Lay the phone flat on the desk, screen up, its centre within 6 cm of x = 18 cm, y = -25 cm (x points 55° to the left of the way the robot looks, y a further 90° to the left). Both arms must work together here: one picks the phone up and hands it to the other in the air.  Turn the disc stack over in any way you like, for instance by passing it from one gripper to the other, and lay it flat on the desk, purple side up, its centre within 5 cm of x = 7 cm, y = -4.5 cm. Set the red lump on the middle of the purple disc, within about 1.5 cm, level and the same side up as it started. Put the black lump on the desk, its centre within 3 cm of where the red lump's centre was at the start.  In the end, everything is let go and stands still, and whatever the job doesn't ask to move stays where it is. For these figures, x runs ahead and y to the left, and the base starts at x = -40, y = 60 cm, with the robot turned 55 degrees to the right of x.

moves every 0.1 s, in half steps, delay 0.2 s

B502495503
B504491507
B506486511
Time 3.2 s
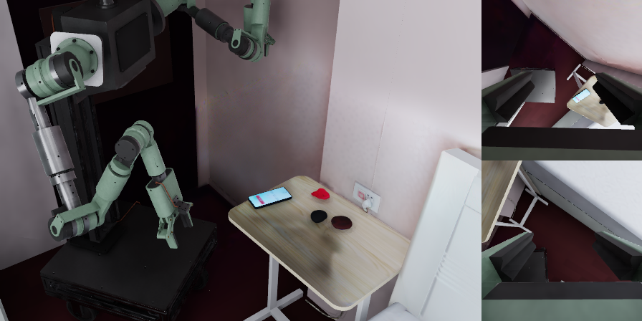C534 R459753522525596490465500406077e397735527 L515715749500600501595500469077e511689700 E500550

B508483513
B509482514
B510482515
B510482515
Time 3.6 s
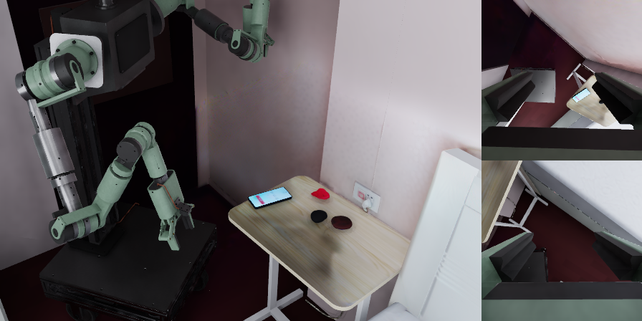C534 R461753520525596490466499406077e398735524 L514715748500600501595500470076e510689698 E500550

B509482515
B509482515
B509482515
B509482515
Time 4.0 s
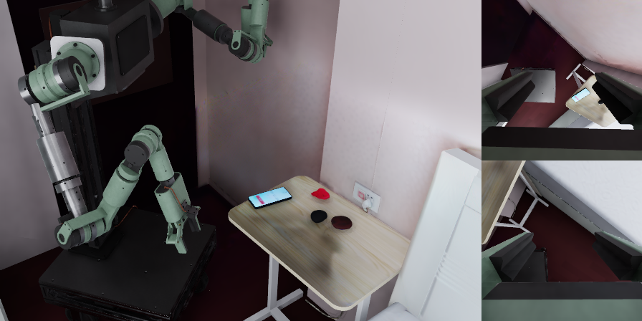C534 R466753517525596491469499405077e403735519 L512715746500600501596500472076e510689697 E500550

B509482515
B509481515
B509481515
B509481515
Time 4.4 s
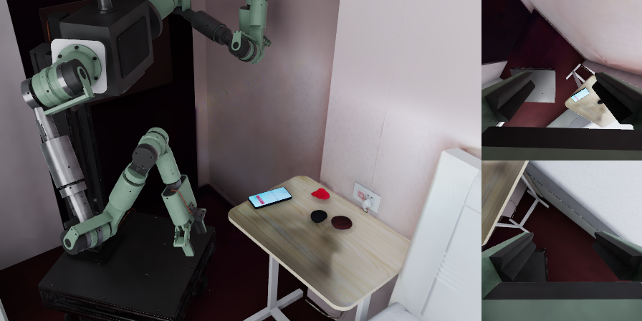C534 R470753515526596492471499404077e408735515 L510715745500600501597500475076e510689696 E500550

B509482515
B509482515
B509482515
B509482515
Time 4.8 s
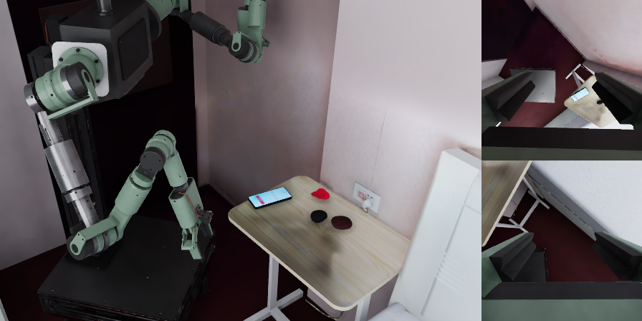C534 R475753512526596492474499403077e413735511 L509715743500600501598500478076e509689694 E500550

B510481515
B510481515
B510481516
B509482515
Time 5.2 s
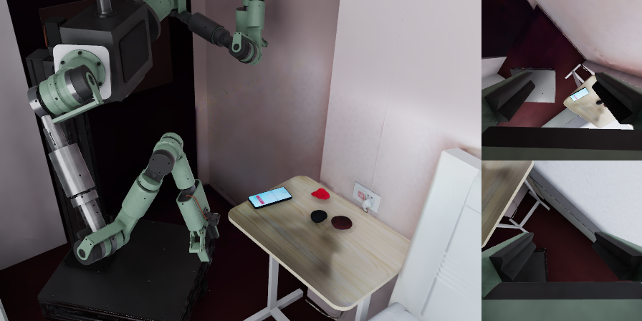C534 R480753510526596493477499403077e418735507 L507715742500600501598500481076e509689693 E500550

B509482515
B509482515
B509482515
B509481516
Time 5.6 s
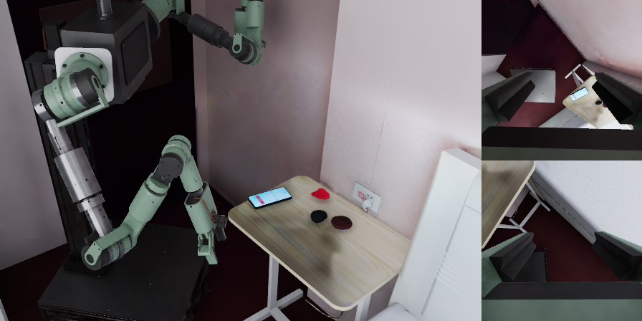C534 R485753508526596494479499402077e423735503 L505715741500600501599500483076e509689691 E500550

B509481515
B509481515
B509482515
B509482515
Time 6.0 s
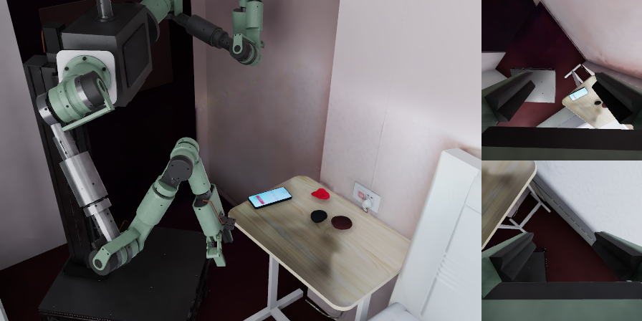C534 R490753506526596495482499402077e428735499 L504715739500600501599500486076e509689690 E500550

B509482515
B509482516
B509481515
B509481515
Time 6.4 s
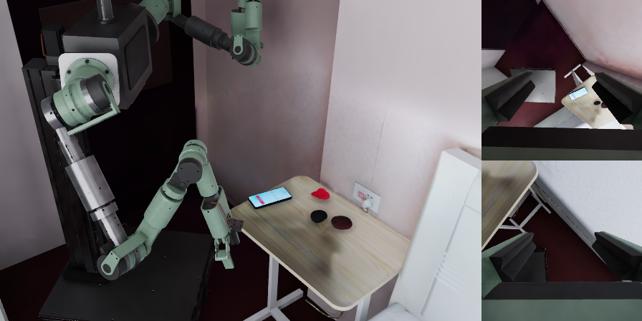C534 R495753504527596495485499401077e433735496 L502715738500600501599500489076e509689689 E500550

B509481515
B509481515
B509482516
B509482515
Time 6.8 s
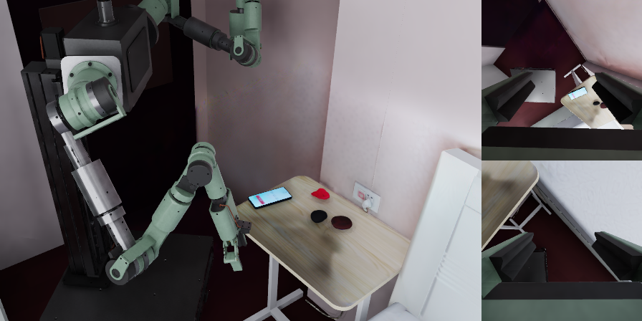C534 R500753502527596496488499401077e439735492 L501715736500600501600500492076e509689687 E500550

B509482515
B509482515
B509481515
B509481516
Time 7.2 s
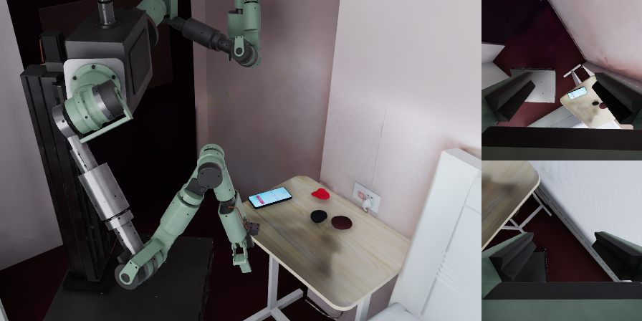C534 R506753501527596497491499400077e444735489 L500715734500600501600500495076e509689686 E500550

B509481515
B509481515
B509482515
B509482515
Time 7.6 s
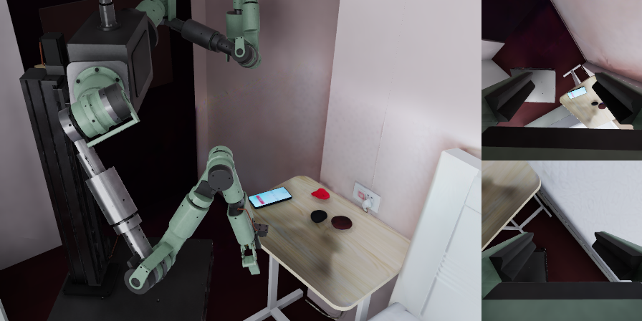C534 R511753499527596498494499400077e450735486 L498715733500600501600500498076e509689684 E500550

B509482515
B508481515
B508481515
B508481516
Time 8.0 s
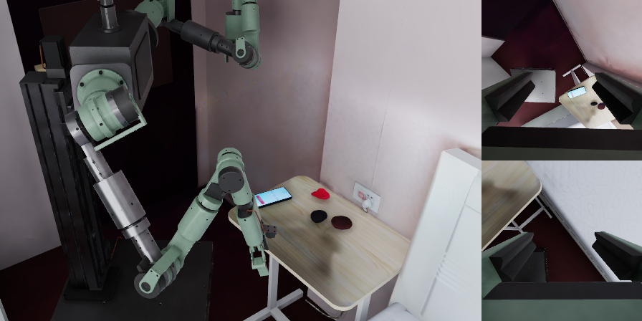C534 R516753498527596498496499400077e455735483 L497715731500600501600500500076e509689683 E500550

B509481515
B509482515
B509482515
B509482515
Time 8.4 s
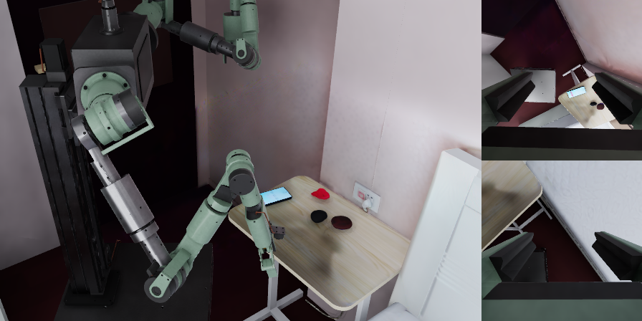C534 R521753497527596499499499400077e461735480 L495715729500600501600500503076e509689682 E500550

B509481515
B509481515
B509481515
B509481515
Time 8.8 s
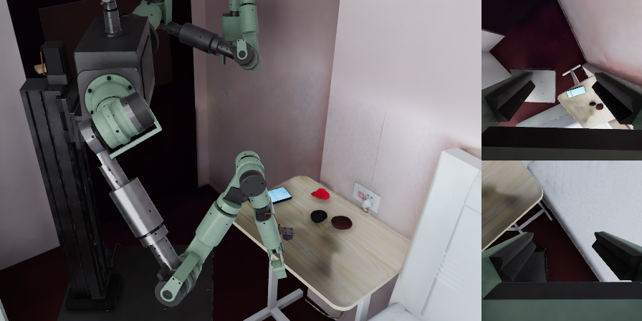C534 R527753496527596500502499400077e467735477 L494715727500600501600500506076e509689680 E500550

B508481515
B508482515
B508482515
B509482515
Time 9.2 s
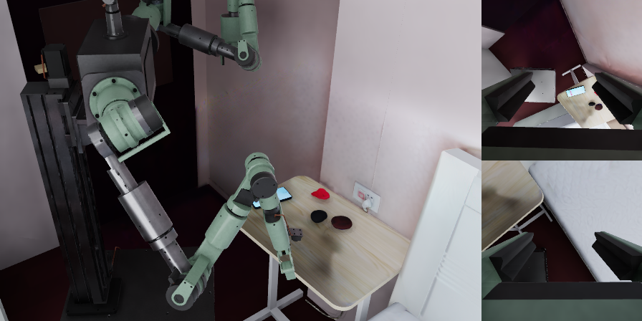C534 R532753495527596501505499400077e473735475 L493715725500600501600500509076e509689679 E500550

B509481515
B509481515
B509481515
B508481515
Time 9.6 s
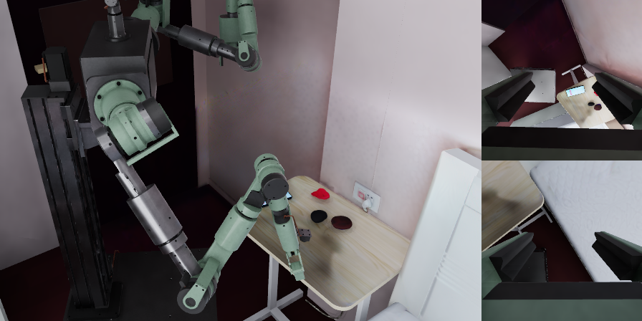C534 R537753495527596502508499400077e479735472 L492715724500600501599500512076e509689677 E500550

B508481515
B508481515
B509481515
B509482515
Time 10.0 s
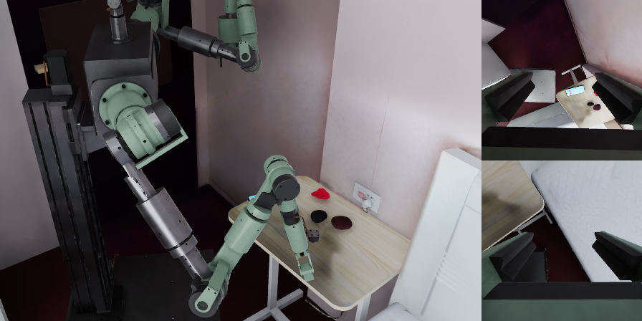C534 R543753494527596502510499401077e485735470 L491715722500600501599500514076e509689676 E500550

B509482516
B509482515
B508481515
B508481515
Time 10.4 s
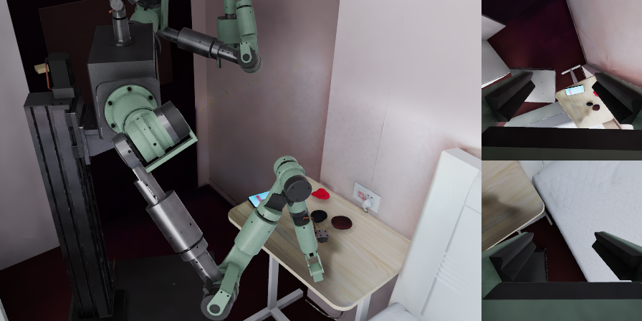C534 R548753494527596503513499401077e491735468 L490715720500600501599500517076e509689675 E500550

B508481515
B509481515
B509481515
B509481515
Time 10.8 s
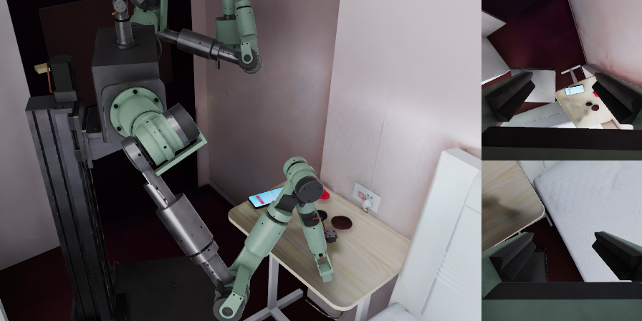C534 R553753493527596504516499401077e497735466 L489715718500600501598500520076e510689673 E500550

B508481515
B508482515
B508482515
B508482515
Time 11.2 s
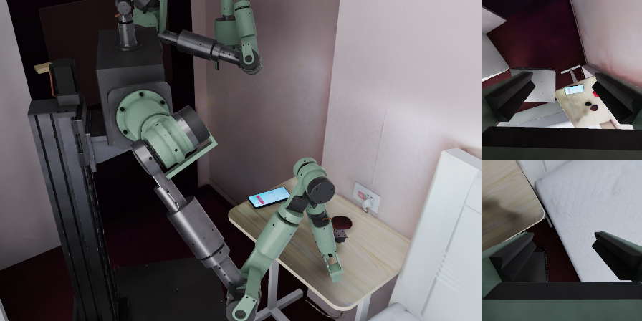C534 R559753493527596505519499402077e503735465 L488715716499600501597500523076e510689672 E500550

B509481515
B509481515
B509481515
B508481515
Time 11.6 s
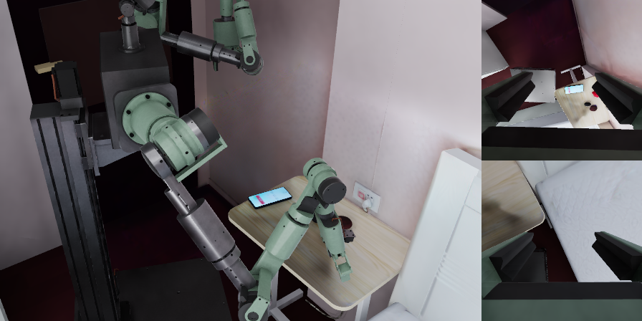C534 R564753494526596505522499402077e509735463 L487715714499600501597500525076e510689671 E500550

B508481516
B508481515
B508481515
B508481515
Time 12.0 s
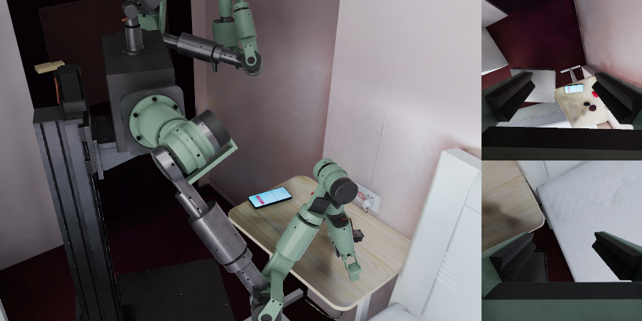C534 R569753494526596506524499403077e515735462 L486715712499600501596500528076e511689669 E500550

B508482515
B509482515
B509482515
B509481515
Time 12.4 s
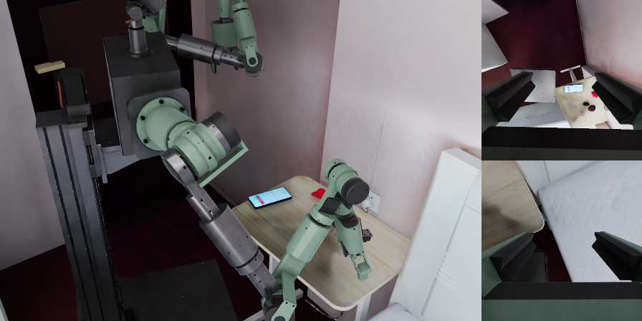C534 R575753494526596507527499404077e522735461 L485715710499600501595500531076e511689668 E500550

B508481516
B508481516
B508481515
B508481515
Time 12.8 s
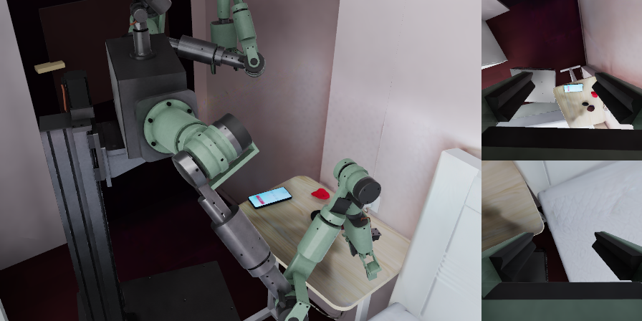C534 R580753495526596508530499405077e528735460 L485715708499600501594500534076e512689667 E500550

B508481515
B506486511
B504490507
B502495504
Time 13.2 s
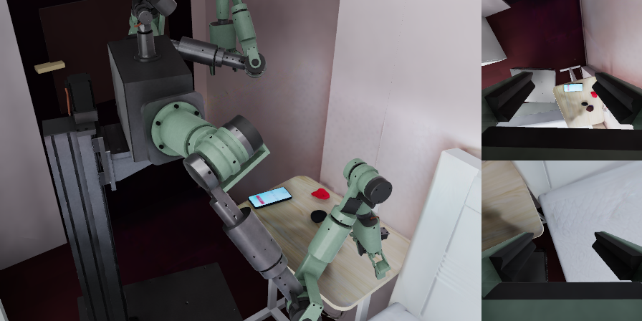C534 R585753496526596508532499405077e534735459 L484715706499600500593500536076e512689666 E500550

hold
hold
hold
hold
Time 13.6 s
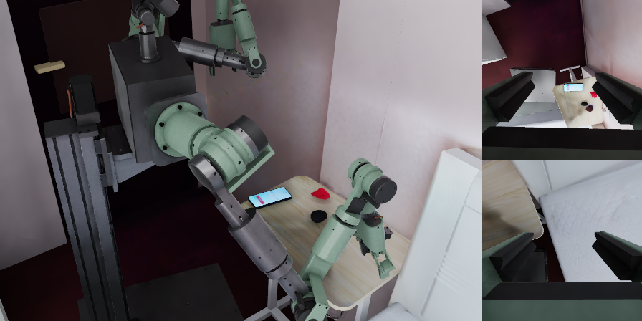C534 R587753496526596508533499406077e536735459 L484715705499600500593500537076e512689665 E500550

L501500503e500502500
L502502513504504501500e497508501
L503506527510508502500e493518502
L505508540514510503500e488526504
L509510550518514504500e485532505
L515510559522518504500e481540506
L521510565524522504500e476544508
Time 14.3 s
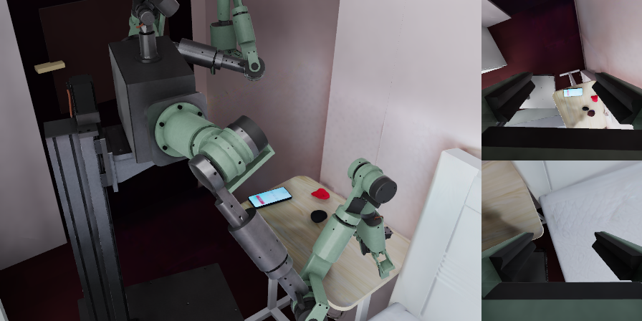C534 R587753496526596508533499406077e536735459 L484717712498600508595499532076e510693666 E500550

L530510569524526504500e473548509
L539512568524530504500e469552510
L549514565524534504500e463556508
L560518556524536504500e459558508
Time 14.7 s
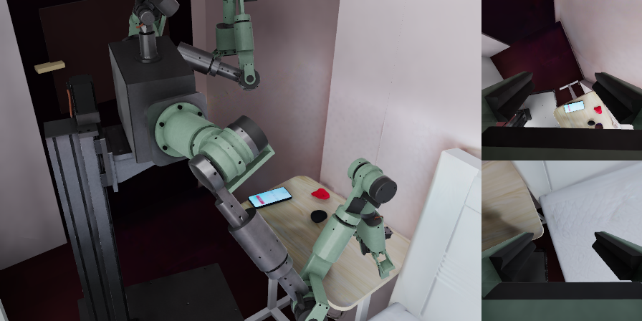C534 R587753496526596508533499406077e536735459 L490719726499597526599497515076e505702667 E500550

L571522545522538504500e453560506
L579530529518542504500e450560507
L585542512513544505500e446558508
L586554493509546505500e442558507
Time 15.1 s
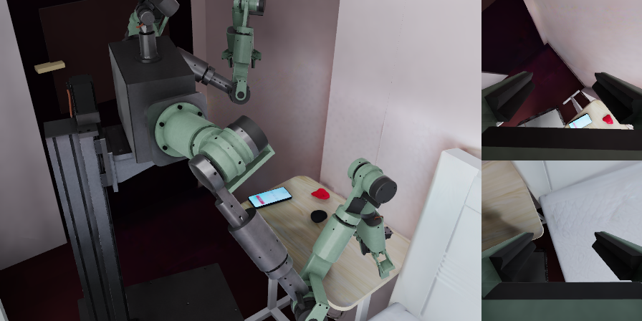C534 R587753496526596508533499406077e536735459 L503722737506591541599500487076e496714669 E500550

L585566471504548506500e439556503
L582578451500546506500e437552503
L572592431493546508500e435550502
L559602413488544509500e435546502
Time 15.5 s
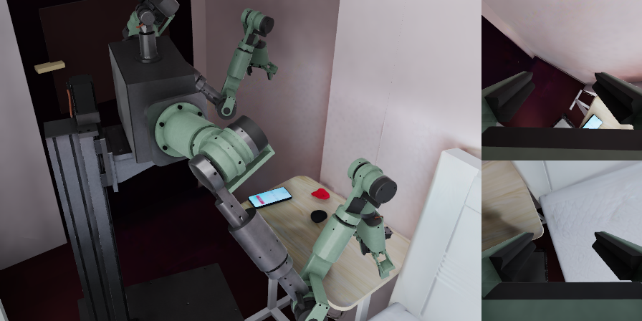C534 R587753496526596508533499406077e536735459 L522734734518589543589504455076e484726670 E500550

L543608399484542509500e434542501
L526612388481540512500e434538499
L507612381478536513500e436534500
L492608376476532513500e437530498
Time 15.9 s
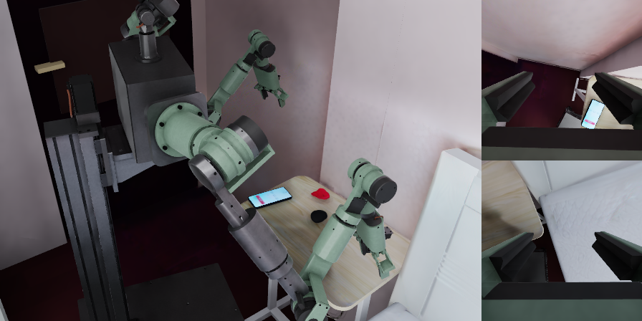C534 R587753496526596508533499406077e536735459 L534754715524593528570503429076e471735670 E500550

L477602377474528514500e439526497
L465592381476524514500e446522497
L458580389476520513500e448518496
L456568399478516513500e455516496
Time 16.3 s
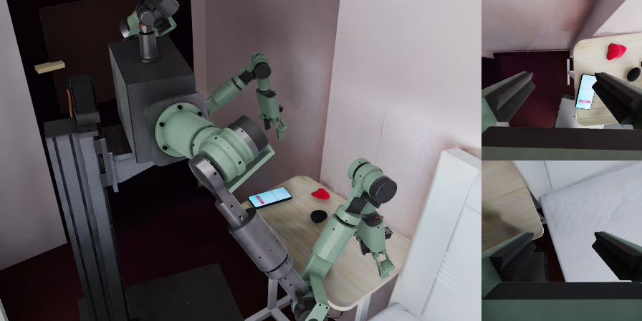C534 R587753496526596508533499406077e536735459 L532776689519598506553495415076e458741670 E500550

L457556414481512512500e465512498
L463542433484510509500e471508498
L470530453488506509500e479506499
L482516472494504504500e489502500
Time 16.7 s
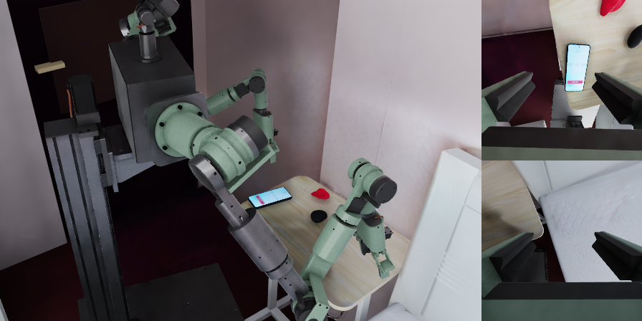C534 R587753496526596508533499406077e536735459 L524789670510599489544486411076e450744669 E500550

L493506489e494502500
L497502497
hold
hold
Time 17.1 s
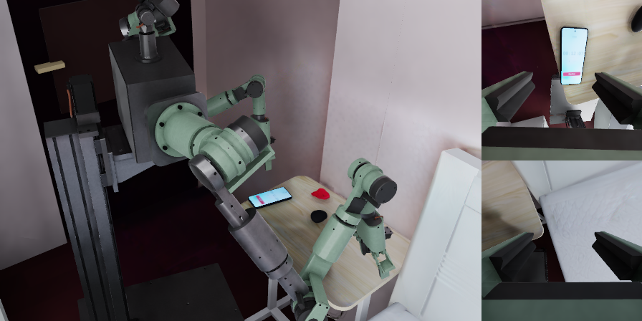C534 R587753496526596508533499406077e536735459 L521792665507599485542483411076e447745669 E500550

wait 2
L507504498e502500507
L525516490501502496500e503498527
L538534478502506494500e500496551
L539552470502508494500e501492568
L522572468501506498500e497490578
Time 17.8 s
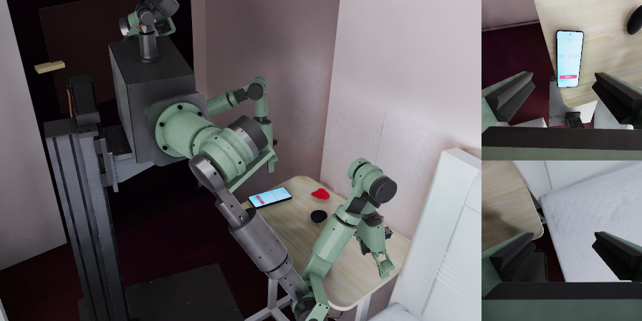C534 R587753496526596509533499406077e536735459 L525794662509598485541482410076e447744673 E500550

L502586471e495488577
L483588481498500506500e494486570
L473576492499498508500e496486556
L478548501e498490535
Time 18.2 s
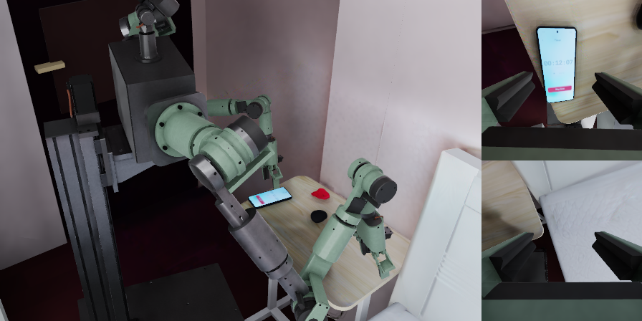C534 R587753496526596509533499406077e536735459 L528810655510598484538482409076e447742687 E500550

L489520500e497496514
L497504501
hold
hold
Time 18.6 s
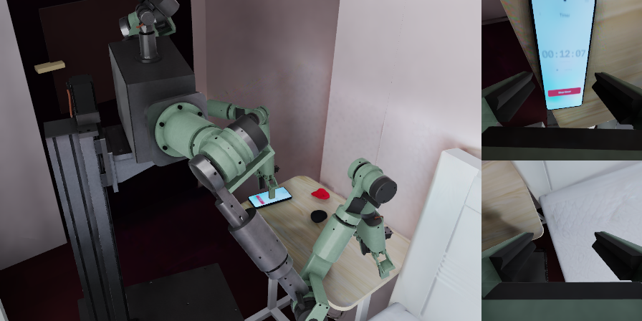C534 R587753496526596509533499406077e536735459 L525818654507599485539483410076e447741694 E500550

hold
L507510505499498502500
L512520509499496502500
L511518506
L506512500
L503512499
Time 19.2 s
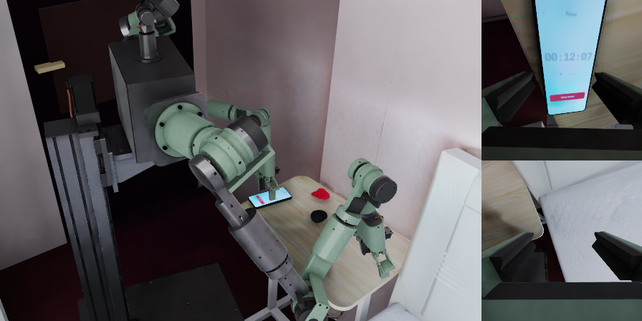C534 R587753496526596509533499406077e536735459 L525821655506599485541484410076e447740694 E500550

L505508493
L505504487
L506500483
L508500484
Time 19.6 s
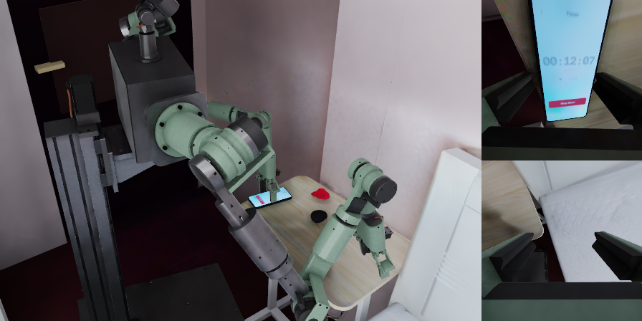C534 R587753496526596509533499406077e536735459 L526823655506599484541483410076e448740693 E500550

L507500486502500501500
L506502489504500501500
L503502491506500502500
L502504494508500503500
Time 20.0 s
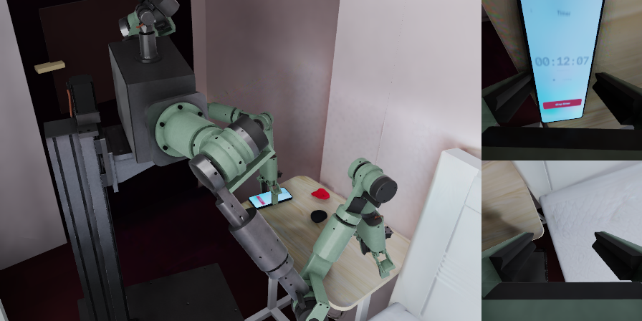C534 R587753496526596509534499406077e537735460 L528824652506599485542484411077e450740691 E500550

L501504496508502503500
L501502496509502505500
L504504495509500505500
L503506497509500503500
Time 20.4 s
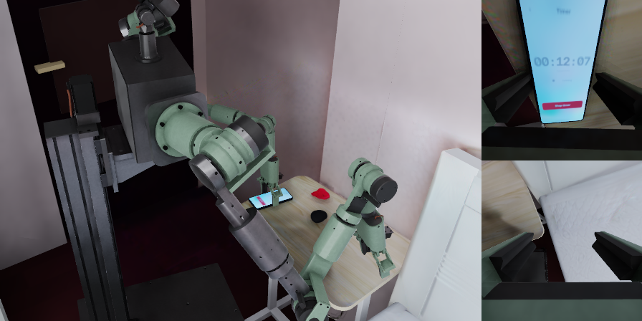C534 R587753497526596509534499406077e537735460 L528824652503600491542491410077e453740688 E500550

L501504498509502503500e526490495
L501504498511502504500e527488495
L503502499506500502482
L501500498502500501482
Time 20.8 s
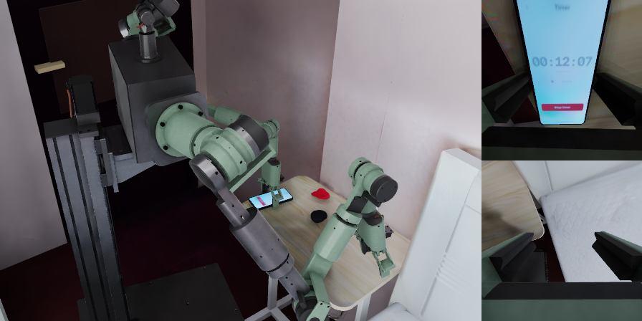C534 R588753497526596509534499406077e537735460 L528825652500600498543499410078e457739685 E500550

L500500500500500500486
L500500500500500500486
L500500500500500500486
L501478498
